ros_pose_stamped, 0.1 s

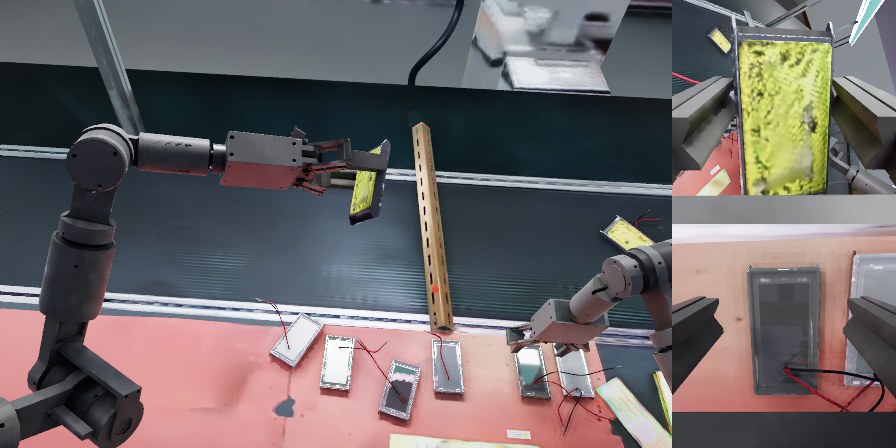R 485 -391 57, 18 1 -98, -1 -100 -1, 72. L 526 -43 463, 22 -94 -25, -36 -32 88, 59. Camera -18 -23 998, 64 3 -77, 7 -100 2
right_pose: {position: {x: 0.4852, y: -0.3910, z: 0.0566}, orientation: {x: -0.996, y: 0.006, z: -0.090, w: 0.007}}
right_gripper: {position: 0.0724}
left_pose: {position: {x: 0.5263, y: -0.0426, z: 0.4627}, orientation: {x: 0.787, y: -0.083, z: 0.199, w: 0.577}}
left_gripper: {position: 0.0588}

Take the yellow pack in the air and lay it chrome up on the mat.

right_pose: {position: {x: 0.4850, y: -0.3910, z: 0.0564}, orientation: {x: -0.996, y: 0.005, z: -0.090, w: 0.007}}
right_gripper: {position: 0.0742}
left_pose: {position: {x: 0.5254, y: -0.0435, z: 0.4658}, orientation: {x: 0.786, y: -0.082, z: 0.198, w: 0.580}}
left_gripper: {position: 0.0452}
